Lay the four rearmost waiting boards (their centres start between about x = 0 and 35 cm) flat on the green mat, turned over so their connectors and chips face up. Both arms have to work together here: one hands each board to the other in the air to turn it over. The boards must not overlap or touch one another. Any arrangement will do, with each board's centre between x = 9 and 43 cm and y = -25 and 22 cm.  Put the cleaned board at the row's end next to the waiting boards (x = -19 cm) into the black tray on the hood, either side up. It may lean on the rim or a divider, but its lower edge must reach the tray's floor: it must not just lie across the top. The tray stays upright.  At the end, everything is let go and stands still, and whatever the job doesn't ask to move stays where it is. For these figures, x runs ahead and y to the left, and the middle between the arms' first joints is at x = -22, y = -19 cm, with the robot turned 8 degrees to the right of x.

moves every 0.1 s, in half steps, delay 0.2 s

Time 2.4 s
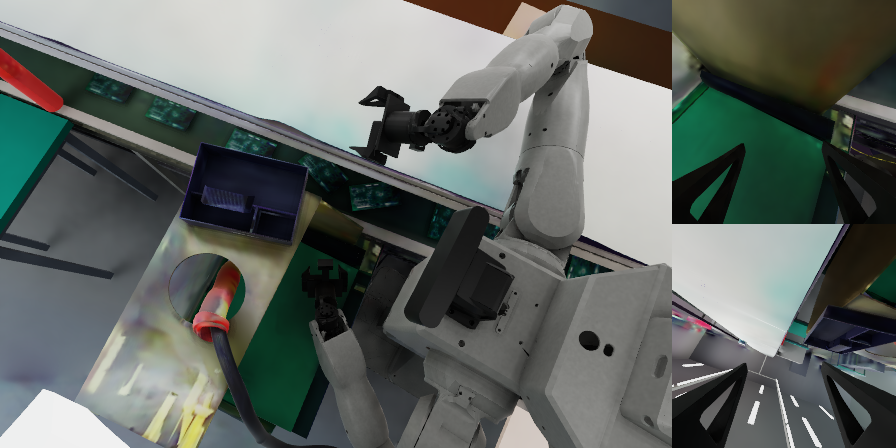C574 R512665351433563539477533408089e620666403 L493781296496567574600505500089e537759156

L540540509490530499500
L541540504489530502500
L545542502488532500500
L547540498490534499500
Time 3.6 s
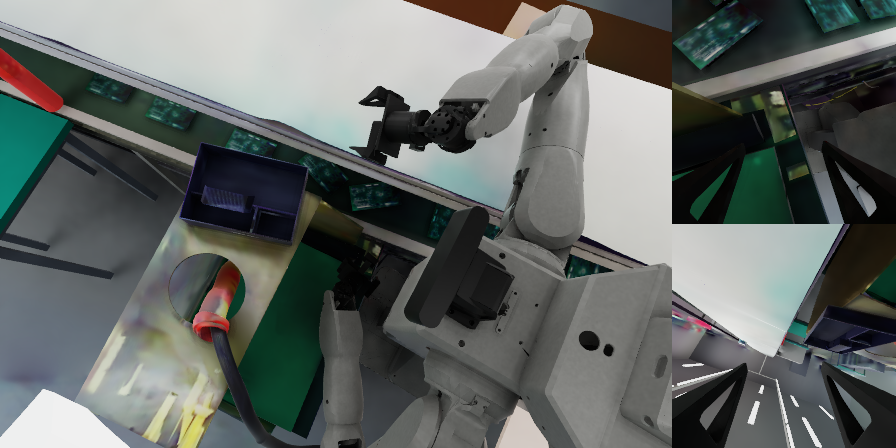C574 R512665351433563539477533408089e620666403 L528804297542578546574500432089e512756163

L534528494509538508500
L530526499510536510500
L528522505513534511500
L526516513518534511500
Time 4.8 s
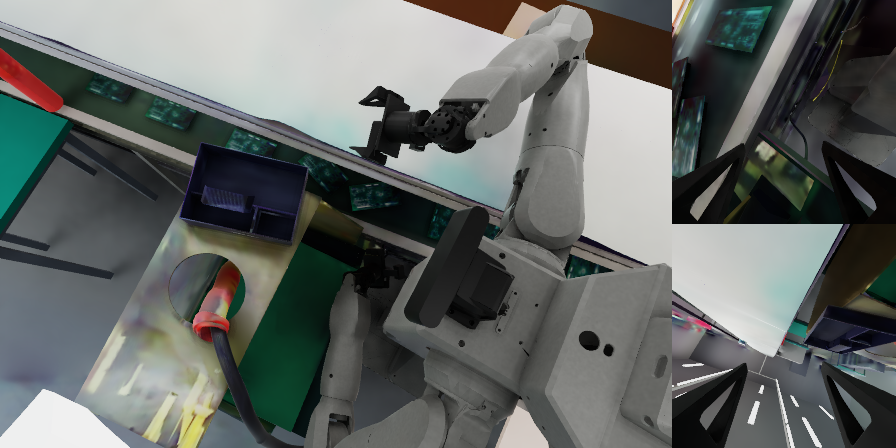C574 R512665351433563539477533408089e620666403 L546812305553575540509542410089e502757176

L530490536529524506500
L531490533528524505500
L533488534530524504500
L537488532530524504500
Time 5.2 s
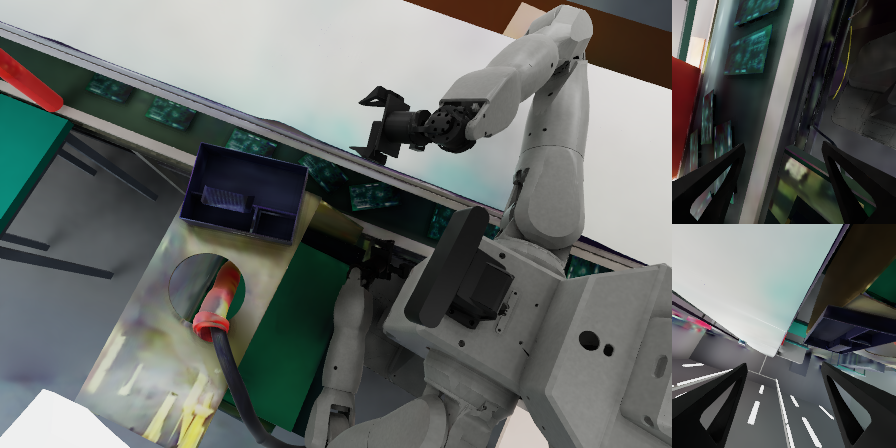C574 R512665351433563539477533408089e620666403 L552809313557568547493561421089e503759180

L542488529529524502500
L547490526529526502500
L550490522529526502500
L553490520528526500500
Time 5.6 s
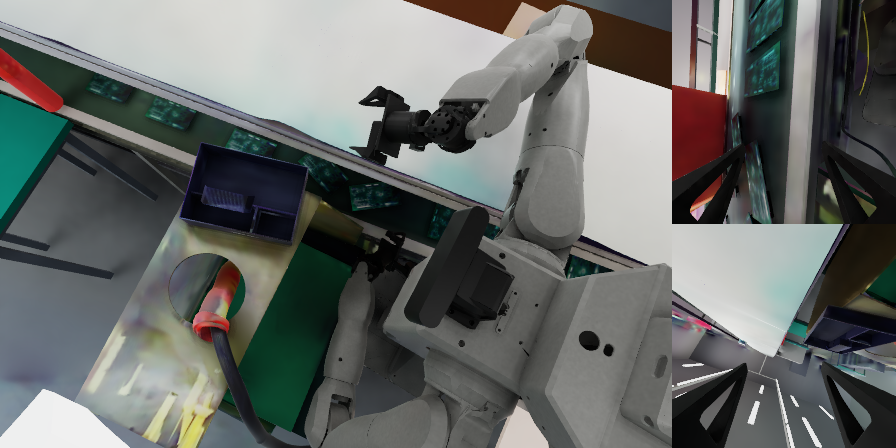C574 R512665351433563539477533408089e620666403 L560805320564558551479577439089e502760186

L557490518529524497500
L553494516526522497500
L545496511519520496500
L535498508515516498500
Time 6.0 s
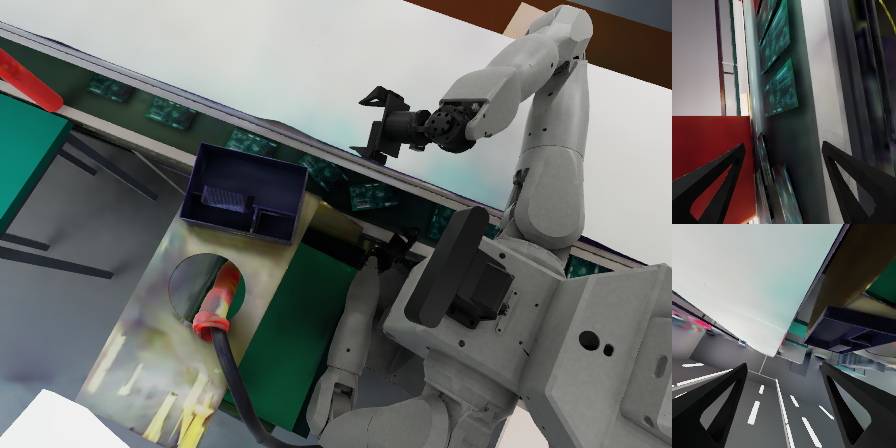C574 R512665351433563539477533408089e620666403 L571802325573546551472588462089e503762192

L517500506509510499500
L514502504506508499500e475490524
L515504503508508498500e469488527
L510502506509508499500
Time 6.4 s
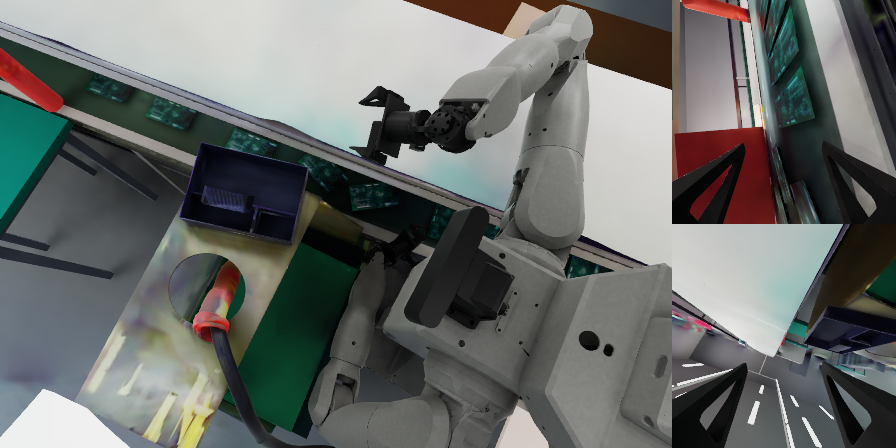C574 R512665351433563539477533408089e620666403 L578800327579539548471592474089e504762197

L504500511507504500500
L510500506506506499500
L512502505505506497500e481492523
L513504502503508498500e477490525
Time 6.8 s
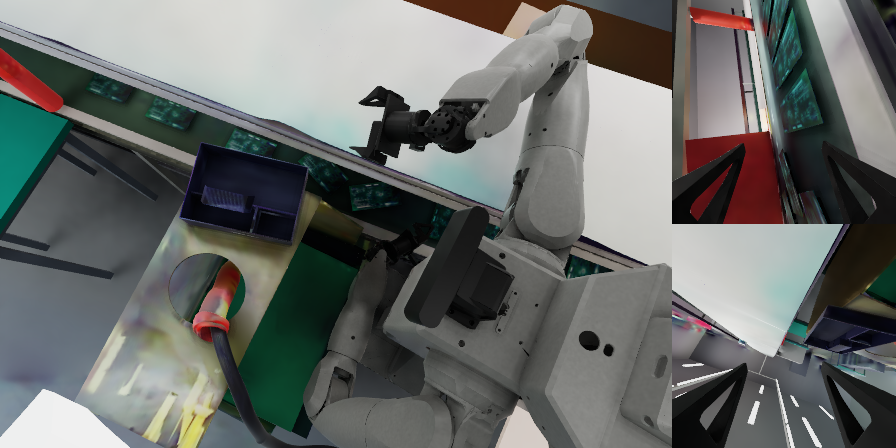C574 R512665351433563539477533408089e620666403 L581799328581534547471594482089e500761201

L502504503
L496500505
L498504497
L499508494
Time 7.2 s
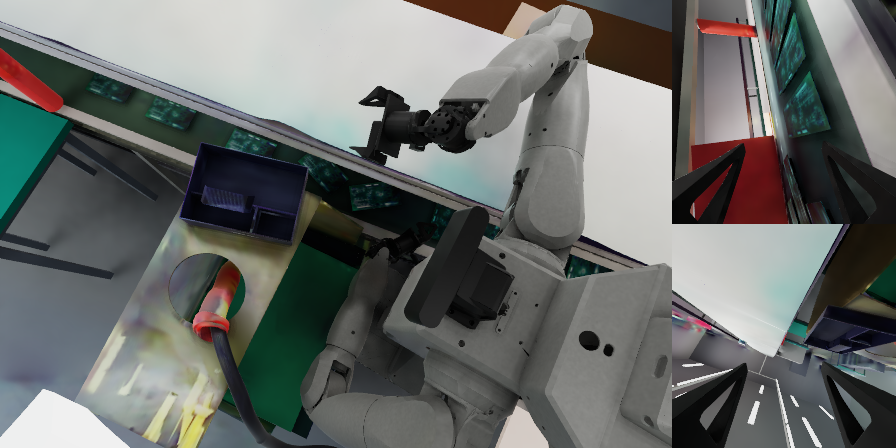C574 R512665351433563539477533408089e620666403 L583799329584532545471595485089e498760205

L499506494
L500504496
L501504497
hold
L500506496
L499510491
L501514490
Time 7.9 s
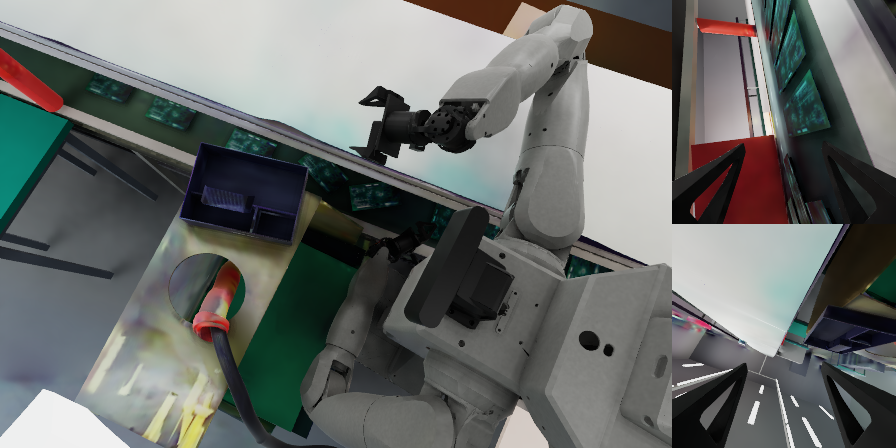C574 R512665351433563539477533408089e620666403 L583799329584532545471595485089e498760205

L500518488
L498518489
L500510493
L501512495
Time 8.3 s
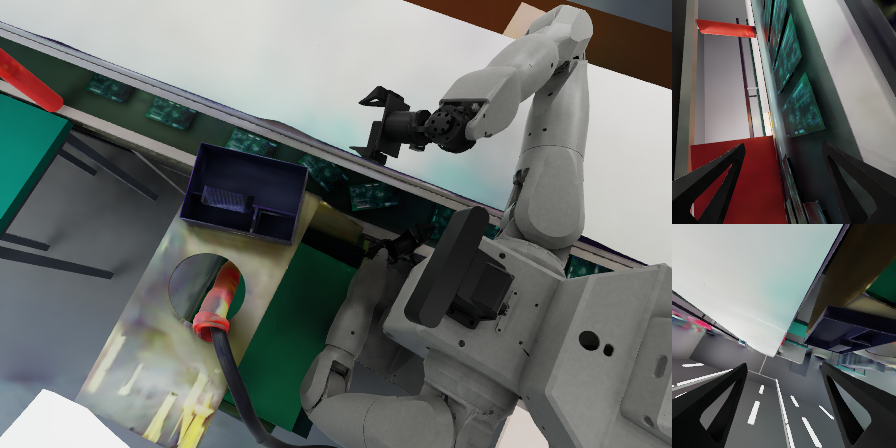C574 R512665351433563539477533408089e620666403 L583801328584532544472595486089e498760205

L502516496
L502520496
L505516497
L505512497
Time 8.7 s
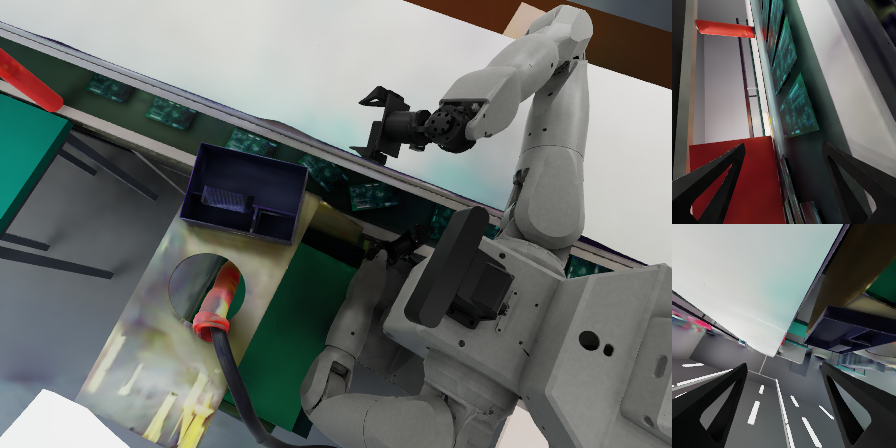C574 R512665351433563539477533408089e620666403 L582803327584532544472595485089e498760204

L504512500
L504516500
L504514500
L506512499
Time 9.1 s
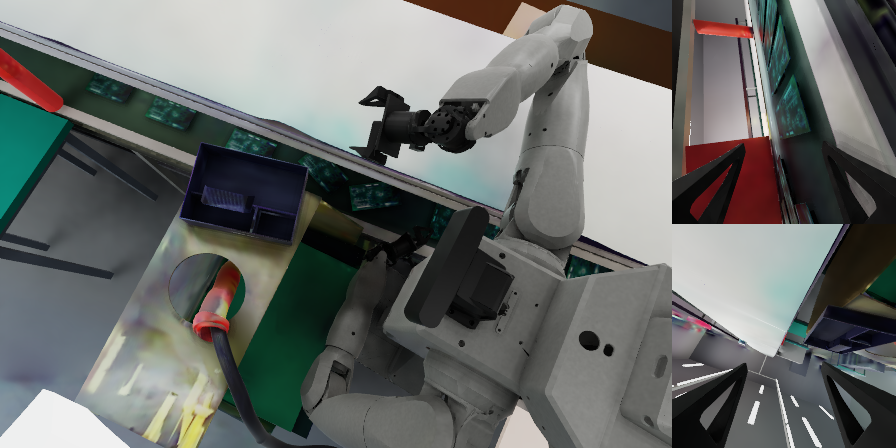C574 R512665351433563539477533408089e620666403 L582806327584532544471595485089e498760204

L506514499
L504516500
L504516500
L500500500500500500500
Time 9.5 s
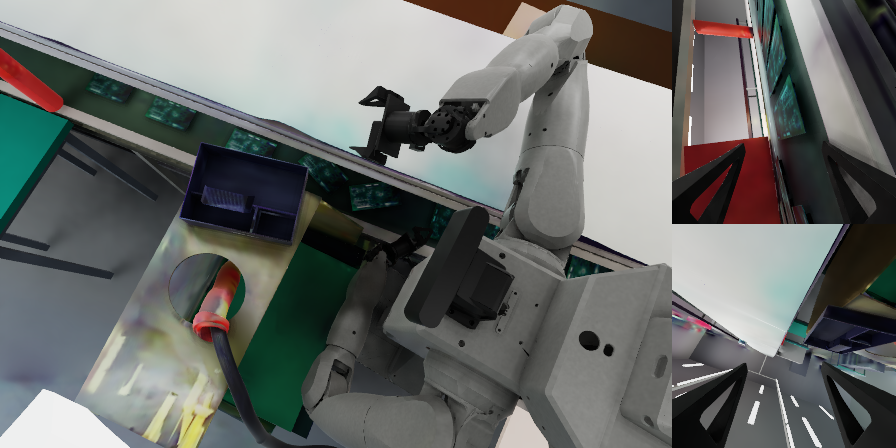C574 R512665351433563539477533408089e620666403 L582807327584531544472595485089e499760205

L500500500
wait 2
L512498500
L522494501500500504500
L536496509
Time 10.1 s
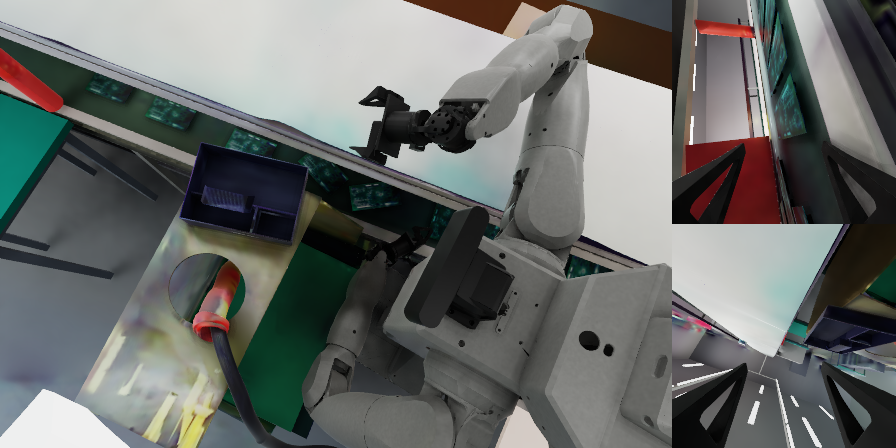C574 R512665351433563539477533408089e620666403 L582807328584531544473595486089e499761205

L541498515
L543496514
L527498510
L517500509
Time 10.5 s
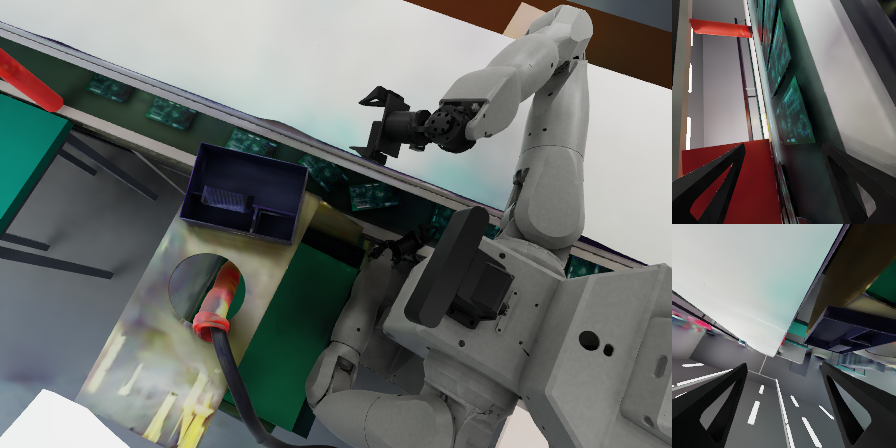C574 R512665351433563539477533408089e620666403 L588807330584532544471595486089e502762207

L517498509
L518500508
L521498509
L521498509
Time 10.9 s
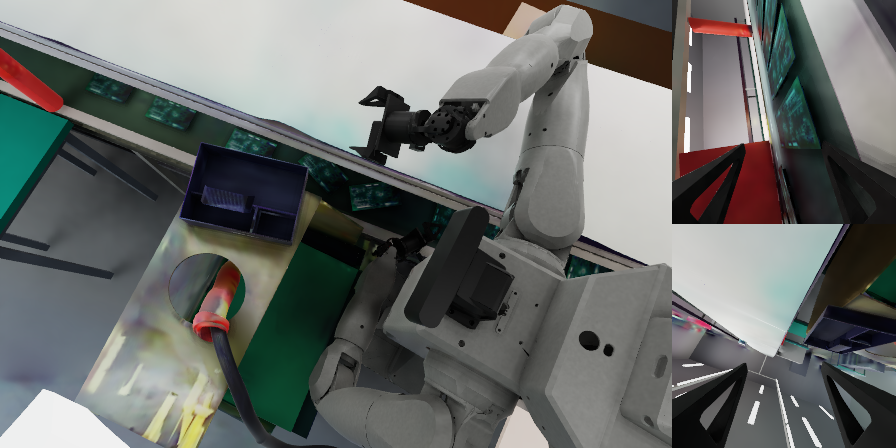C574 R512665351433563539477533408089e620666403 L590807331584532544471595485089e504762209

L519498510
L518498508
L512498505502500499460e518506499
L508498502500500500460e514506496
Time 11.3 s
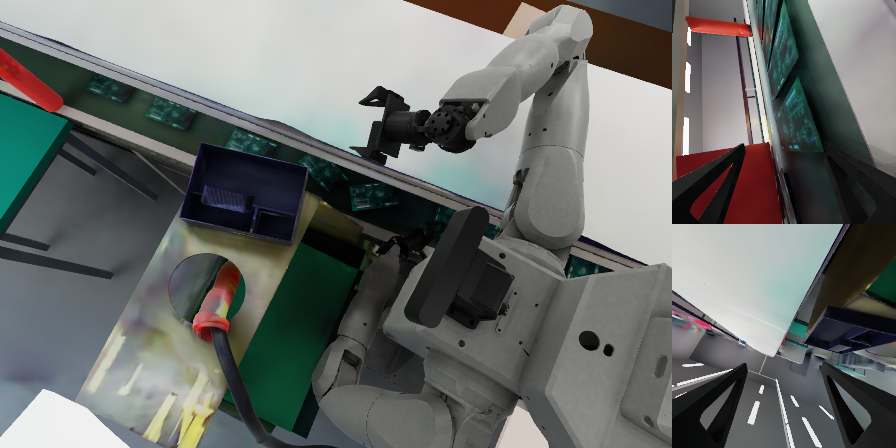C574 R512665351433563539477533408089e620666403 L593807333584533544471594485089e506763211

L507498500499500498460
L504496500501500497460
L504494502501500497462
L504496502502500499478
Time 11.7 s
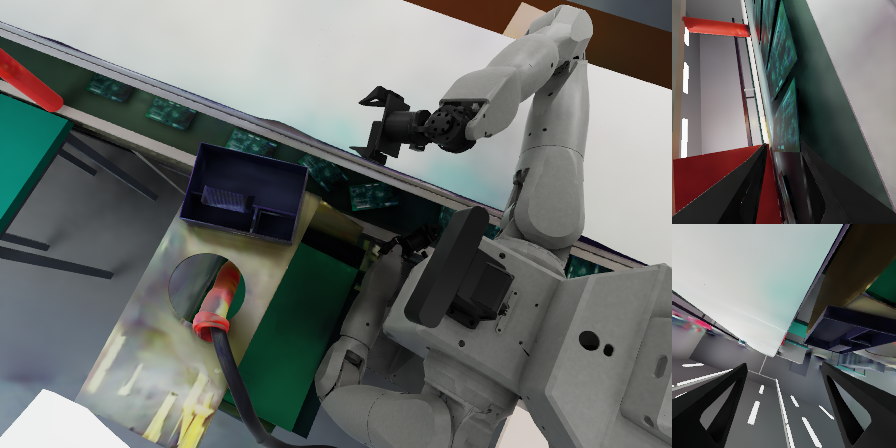C574 R512665351433563539477533408089e620666403 L594808332583534544470594485031e507764211

hold
hold
hold
hold
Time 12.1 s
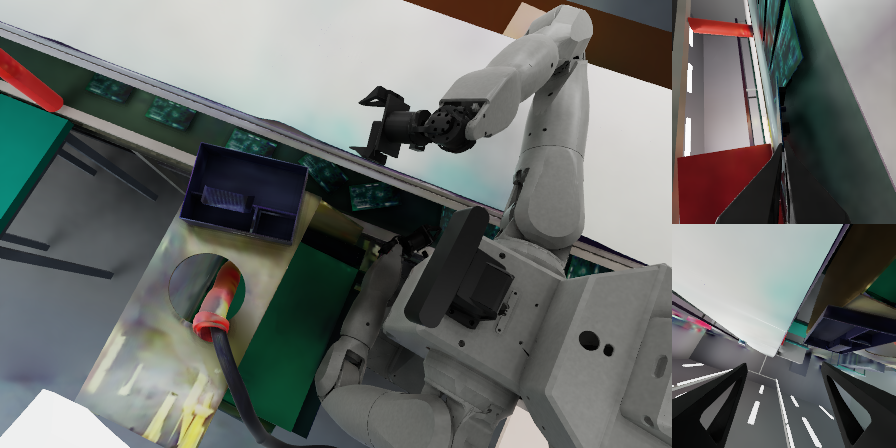C574 R512665351433563539477533408089e620666403 L595807333584532544471595486003e507764211

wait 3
L494470494501500497498
L486440487503500494498
L464408477506500490498
L443402466506498490498
L431428477497488483498
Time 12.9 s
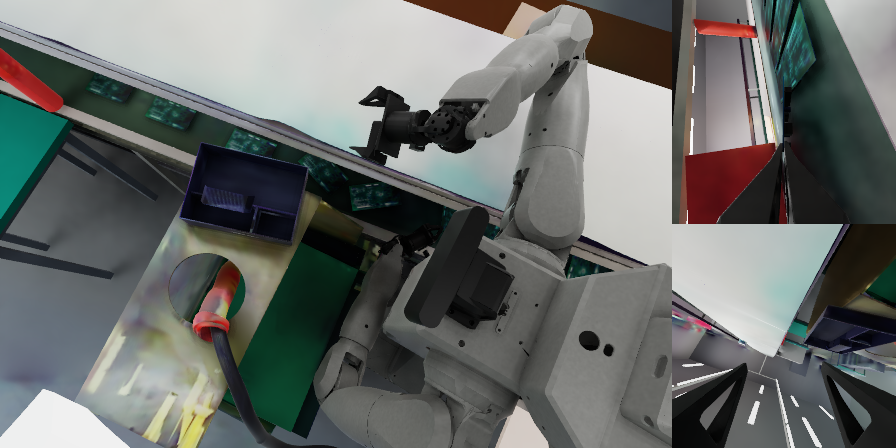C574 R512665351433563539477533408089e620666403 L594800331584530544473595487002e506763208

L430458492489478477498e469484451
L438478492482476473498e479488452
L445480485482478473498
L445468485486476471498
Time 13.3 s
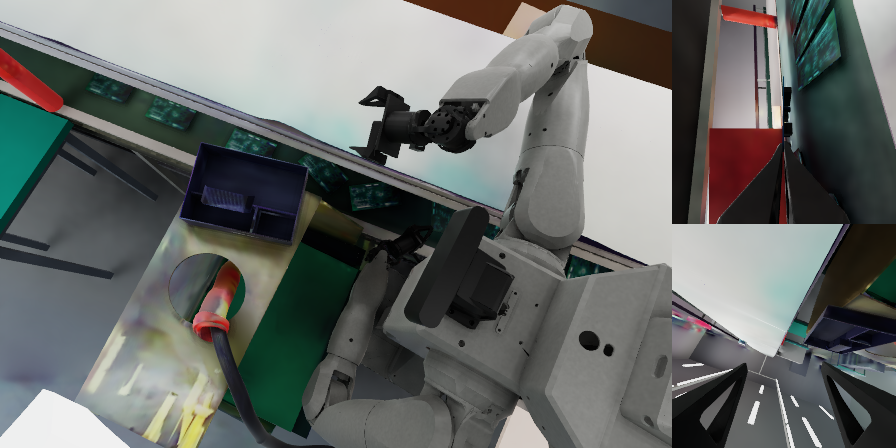C574 R512665351433563539477533408089e620666403 L581788329583522552486597480002e500760198

L441466486486474471498
L441470479484476472498
L442472476484478472498
L438470473486478471498
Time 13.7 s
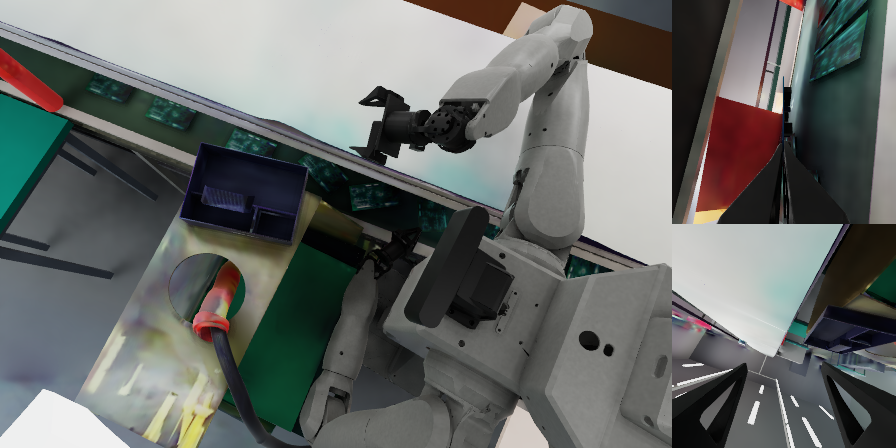C574 R512665351433563539477533408089e620666403 L570783326577514563509594468002e499759188

L434470474484478472498
L458480480491486484498
L458480480492488486498
L449470479489486481498
